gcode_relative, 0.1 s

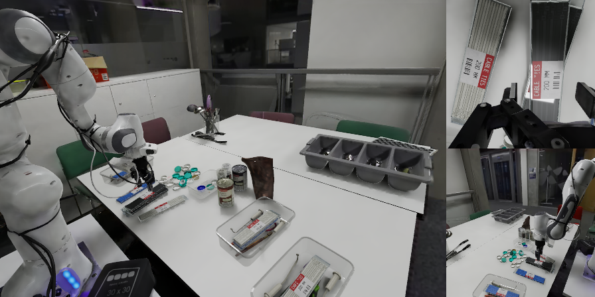R 368 172 83, -1 0 -100, -19 98 0, 69. Camera 27 -674 627, 65 64 -41, 68 -73 -7

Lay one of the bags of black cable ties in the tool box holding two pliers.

G91 G1 X0.0 Y0.0 Z0.0 A0.0 B0.0 C0.0 S69.5
